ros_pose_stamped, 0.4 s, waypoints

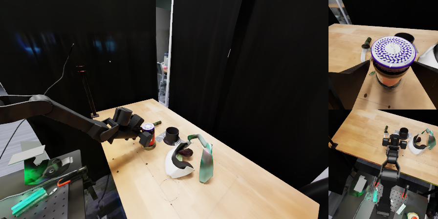R 521 138 95, 83 22 -51, 25 -97 0, 85. Camera 332 -320 501, 48 74 -47, 85 -53 3
pose: {position: {x: 0.5214, y: 0.1378, z: 0.0952}, orientation: {x: -0.863, y: -0.110, z: -0.490, w: 0.063}}
gripper: {position: 0.0854}

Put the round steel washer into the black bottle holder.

pose: {position: {x: 0.4845, y: 0.1278, z: 0.1217}, orientation: {x: -0.923, y: -0.119, z: -0.364, w: 0.046}}
gripper: {position: 0.0858}
